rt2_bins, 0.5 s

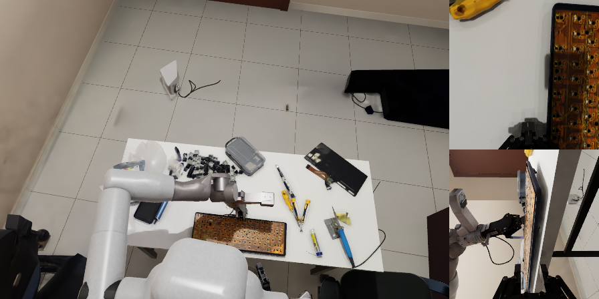R 157 -168 17, 93 37 0, 0 0 -100, 26. L 354 -105 16, 2 -35 -94, -100 -4 0, 0. Camera 1 -36 1215, 46 3 -89, 10 -100 2

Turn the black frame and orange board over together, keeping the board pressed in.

0 128 128 128 128 128 128 159 127 141 128 134 128 129 255
